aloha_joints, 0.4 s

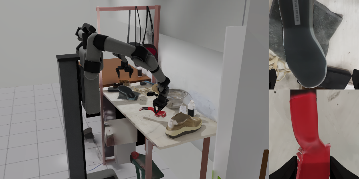R joints -78 31 -108 -69 19 -14 -45, 404 -141 73, -15 24 -96, 86 51 -1, 36. L joints -44 93 -54 -120 -6 10 -64, 352 363 172, -1 0 -100, -99 12 1, 88. Camera -363 -1632 837, 35 87 -34, 93 -37 0
[-0.762, 1.623, -0.949, -2.099, -0.102, 0.182, -1.110, 0.98, -1.354, 0.537, -1.882, -1.213, 0.335, -0.251, -0.792, 0.40]

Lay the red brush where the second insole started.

[-0.762, 1.623, -0.949, -2.099, -0.102, 0.182, -1.110, 1.00, -1.410, 0.695, -1.969, -1.426, 0.492, -0.039, -0.638, 0.00]
